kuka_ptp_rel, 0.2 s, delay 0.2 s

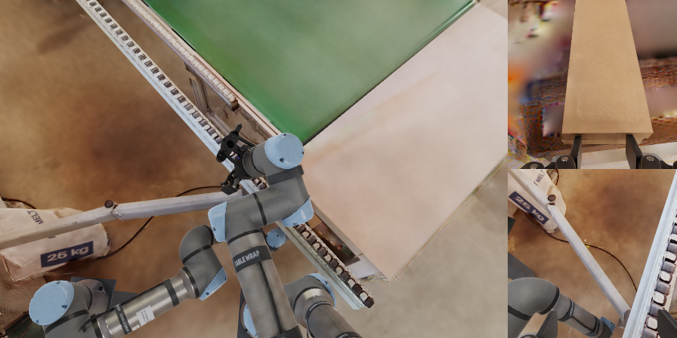R joints -66 -64 -118 -66 110 -40, 379 -183 766, 18 46 -87, 92 -38 -1, 87. L joints -145 -198 -31 1 93 -3, 429 -509 31, 43 -52 -74, -78 -63 -1, 44. Camera 21 -275 1606, 41 2 -91, 6 -100 0

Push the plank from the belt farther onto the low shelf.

R: GRIP(87.6)
L: PTP_REL {A1 -0.11, A2 3.65, A3 -8.81, A4 5.01, A5 0.08, A6 -0.09}
L: GRIP(84.0)
